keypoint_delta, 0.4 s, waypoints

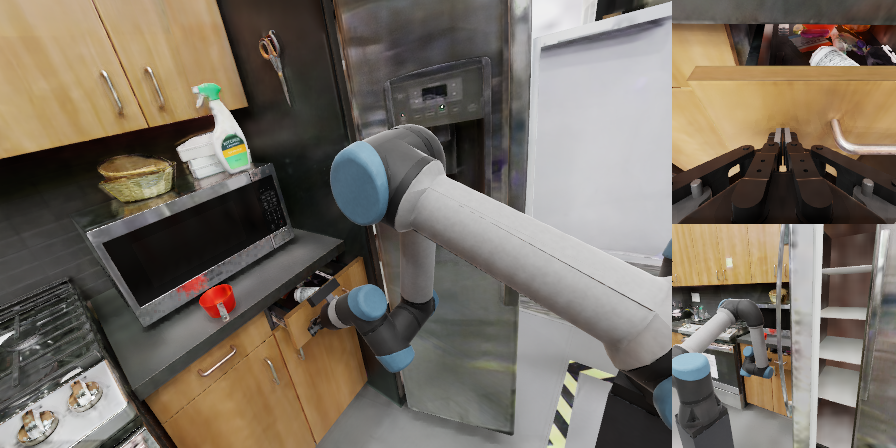R -181 585 664, -59 60 55, 68 -1 73, 1. Camera 483, -8 40 91, 98 20 0

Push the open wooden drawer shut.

R441520553493479513487479506
